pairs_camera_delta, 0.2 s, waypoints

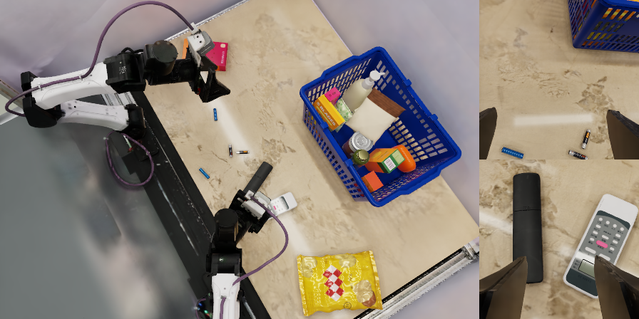R 48 127 1076, 53 -58 62, 80 59 -14, 56. L -54 -220 993, 88 -19 43, 40 78 -48, 89. Camera 1184, -1 -24 -97

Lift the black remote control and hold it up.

R: position x=-12 y=-19 z=+34 rotation rx=+1.3 ry=+0.4 rz=-0.4 grip=+1
